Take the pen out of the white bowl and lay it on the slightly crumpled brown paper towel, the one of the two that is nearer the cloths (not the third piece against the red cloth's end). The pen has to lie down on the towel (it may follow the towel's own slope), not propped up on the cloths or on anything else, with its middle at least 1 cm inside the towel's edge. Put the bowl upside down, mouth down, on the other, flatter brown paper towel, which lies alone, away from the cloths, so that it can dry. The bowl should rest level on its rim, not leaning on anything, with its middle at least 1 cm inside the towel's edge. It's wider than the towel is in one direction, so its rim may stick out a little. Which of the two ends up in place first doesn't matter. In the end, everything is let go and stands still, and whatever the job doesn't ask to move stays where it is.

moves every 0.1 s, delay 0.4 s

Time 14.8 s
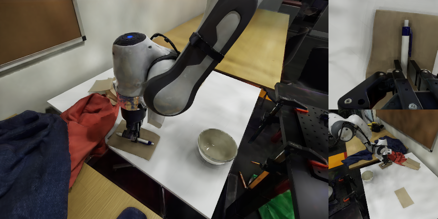C544 R487627338501600500475500403022e571481333

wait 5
R502483500499498500510
R503468500498496500510
R511449501496489499508
R520435502493483498500
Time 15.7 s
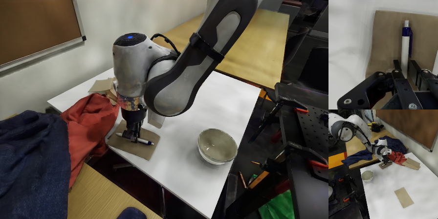C544 R487627338501600500474500403021e571481334

R532437505491478496500
R541443506490476495500
R547458506490475494500
R550470504489474495500
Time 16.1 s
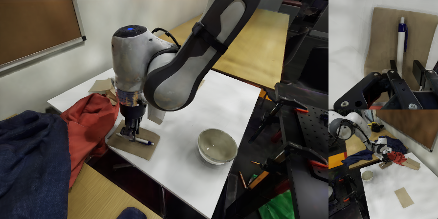C544 R486619337499600497480497402031e574475336

R552481502489474495500
R552486502489474495500
R551489503489475496500
R550489503489475496500
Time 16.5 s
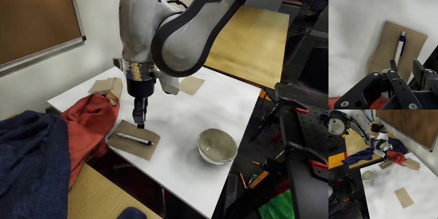C544 R495606340504599489503489401031e581464343

R549489504489475496500
R548489504489474496500
R548491505489474497500
R549493505489474497500
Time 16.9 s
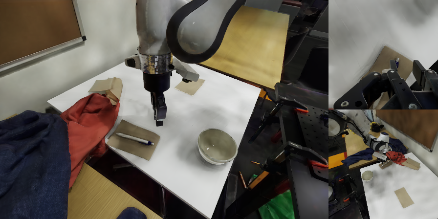C544 R509605340512597481525478406031e587460350

R548498504490476497500
R544501504491478498500
R538502504493481498500
R526499503495486499500
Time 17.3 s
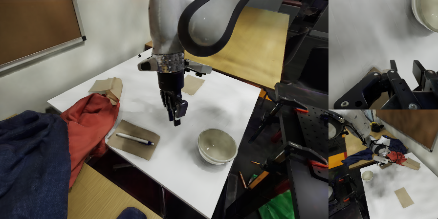C544 R523606341521594474545467417031e592459356

R519500503496488499500
R515501503497490500500
R514502503497491500500
R513503503497492500500
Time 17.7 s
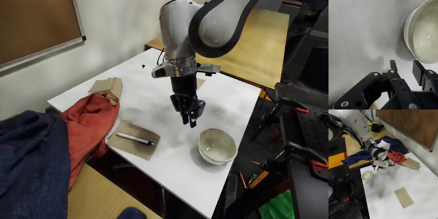C544 R534608341528592471557460428031e594458359

R511504504497492500500
R510504504498493500500
R509504505498493500500
R508504505498494500500
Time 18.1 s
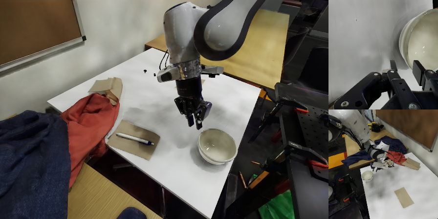C544 R538609341530591470561458433031e595459360

R507503506498494500500
R505502506499495500500
R503501507499496500500
R502499507499496500500
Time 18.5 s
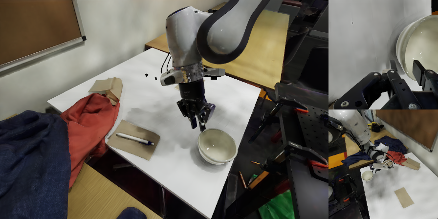C544 R541611340532590470564456436031e595459361

R501499507499496501500
R501499508499496501500
R501499508500497500500
R501499506
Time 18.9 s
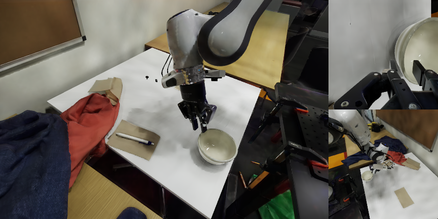C544 R542612340532590470564456437031e595460361

R500498504
R499498502
R498498502
R498499501
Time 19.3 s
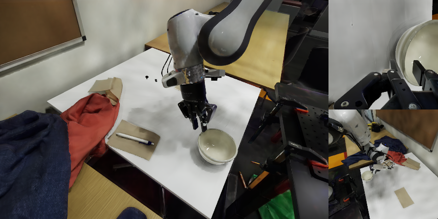C544 R542612341532590470566456439031e596460361

R498499500
hold
hold
hold
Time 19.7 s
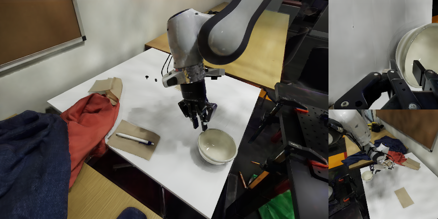C544 R543611342533590471566456439031e596460362

R504511495
R508522491
R511531488
R512535487
R510533488
R507525492
R505520494501502502500
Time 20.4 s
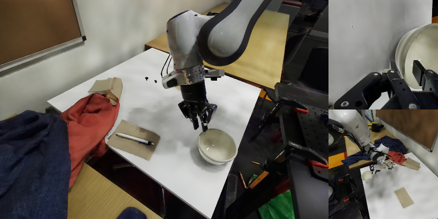C544 R544614340534589470567455441031e595462362

R504517496502502502500
R503515497502502502500
R504515496502502501500
R504514496502503501500
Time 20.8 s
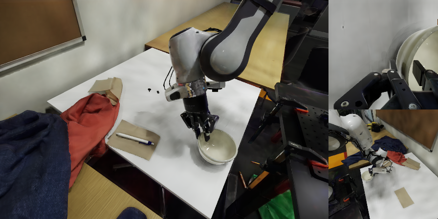C544 R547622337535589469567454442031e593466363

R503514496502503501500
R503514496502503501500
R502512497503502501500
R501509498503502501500
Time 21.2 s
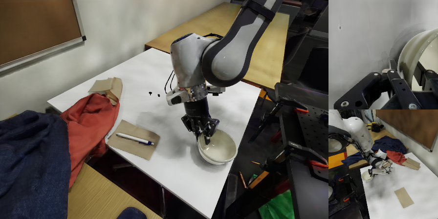C544 R548625336534589469567454442031e592468363

R500507499503502501500
R500505500502503501500
R500505501502503501500
R500505501502503501500
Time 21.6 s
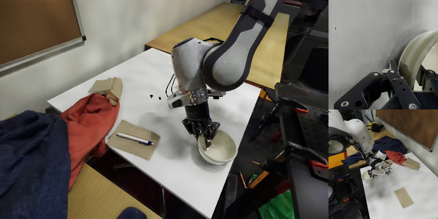C544 R549627335534589469567454442031e591470363

R501505500502502501500
R501503499
R501501498
R502501498
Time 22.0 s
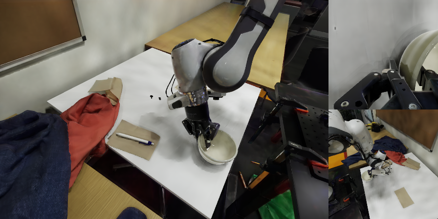C544 R548627336534589470567455441031e591470363

R502501498
R502500498500500501469
R502499498500500501469
R502499498500500500472
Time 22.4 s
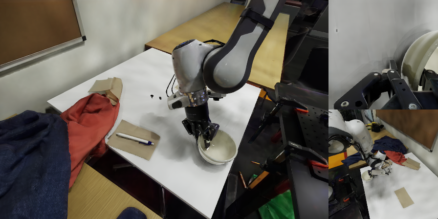C544 R548628336533589470566455440031e591470363

R502498499500500500482
R501484505506502501489
R501469511512504501489
R502457521519506502489
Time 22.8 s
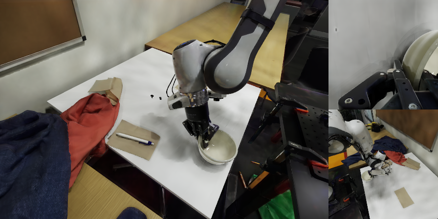C544 R548628335533590470566456440011e590470363

R505447529523507502490
R507448536526507502490
R509453541527508502490
R510461544527508503490
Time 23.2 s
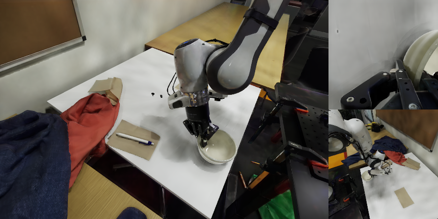C544 R547626337530592475564461434011e590466359

R510468545527509503490
R509473545526509503490
R508475545526509503490
R507476545525509503490
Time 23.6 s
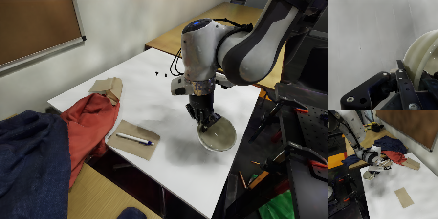C544 R547615349526596499560483422011e590454349

R506477545525510503490
R505477545525510504490
R505477545526510504490
R504477546526510503490
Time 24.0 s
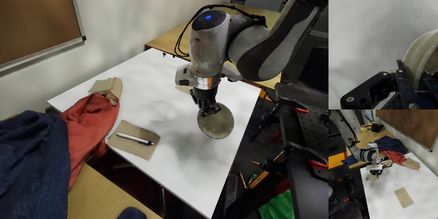C544 R549611363524594523553507416011e589448338

R504478548526510503490
R503479550527510502490
R502481552528509502490
R501483553528509501490
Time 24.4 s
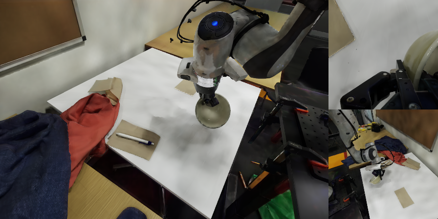C544 R550606376523587543544530416011e586448330

R501484554528509501490
R500484554529510502490
R499484555529510502490
R499483554529509502490
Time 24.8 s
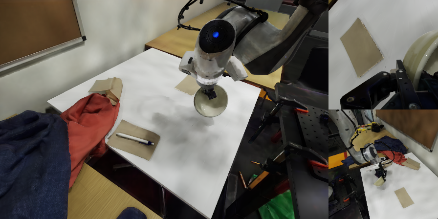C544 R552601389525575561535552422011e583449323

R499483554529509501490
R499483554529509501490
R500483553529509501490
R500484553529509501490
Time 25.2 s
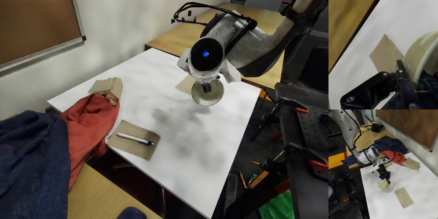C544 R552597401529560574526570433011e579455320

R500484552529509501490
R501485551529510501490
R502487549529511501490
R503494547529511501490
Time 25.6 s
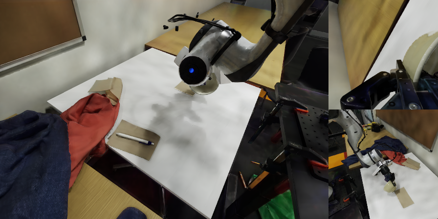C544 R553592417535538586517587454011e573466317

R503501545529511501490
R504512541527511501490
R505520536524511501490
R505521528519510501490
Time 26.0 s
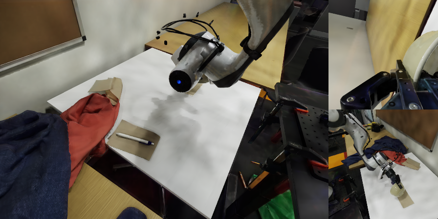C544 R553588430541515590511597478011e569480318

R505522521515508500490
R506520515511508500490
R506517511509507500490
R507512508506507500490
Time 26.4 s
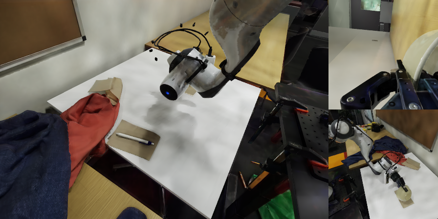C544 R553591441547496588508600501011e567498321

R509510505504507499490e508520523
R510508503503507499490e507514522
R511509502502506499490
R511509503501506499490
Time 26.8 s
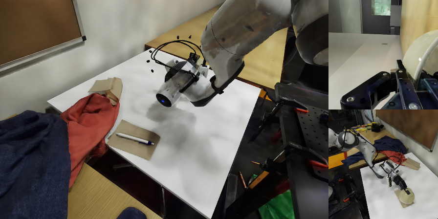C544 R552596444548489587506599509011e568511326

R511509502501505499490
R511507501501505498490
R511505500501505498490e506506517
R511505500501505498490e505504516
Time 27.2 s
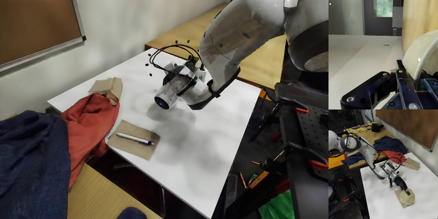C544 R551599445549488586506599511011e569515328

R512504501500506499490
R513504501499506500490
R513504501499506500490
R511504500499505499490
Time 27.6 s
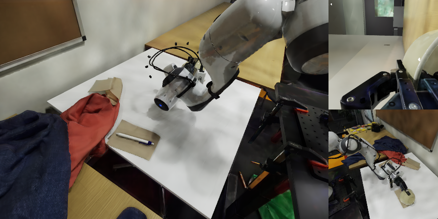C544 R551600445549486586507599512011e570517330

R508504500499503499490
R504504499
R502503498
R501503498
